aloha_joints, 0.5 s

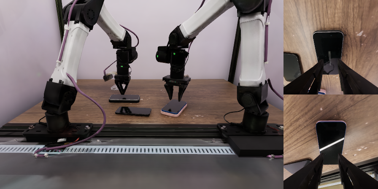R joints 43 99 63 -53 -1 72, 216 -98 55, 0 2 -100, -49 -87 -1, 33. L joints -27 116 83 -57 0 -114, 336 140 46, 1 2 -100, 100 -4 1, 33. Camera -477 36 303, 95 1 -32, 1 -100 0
[-0.463, 2.028, 1.457, -0.997, -0.001, -1.987, 0.37, 0.753, 1.730, 1.100, -0.926, -0.016, 1.259, 0.38]

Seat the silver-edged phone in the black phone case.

[-0.478, 2.013, 1.465, -1.014, 0.006, -1.976, 0.37, 0.753, 1.730, 1.100, -0.926, -0.016, 1.259, 0.37]
